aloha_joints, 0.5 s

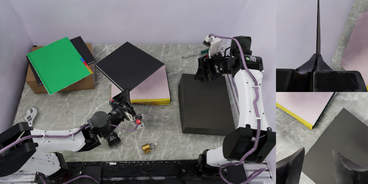R joints -10 82 87 -61 -34 -30, 332 -281 269, 56 48 -68, 56 -82 -11, 51. L joints -62 75 26 53 -24 70, 262 20 243, 78 -62 7, -18 -33 -93, 2. Camera -186 5 971, 52 -3 -85, -2 -100 2
[-1.085, 1.310, 0.453, 0.929, -0.420, 1.226, 0.03, -0.166, 1.435, 1.521, -1.062, -0.589, -0.529, 0.59]

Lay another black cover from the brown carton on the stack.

[-1.153, 1.447, 0.289, 1.311, -0.301, 1.179, 0.00, -0.148, 1.665, 1.726, -1.269, -0.753, -0.311, 0.60]
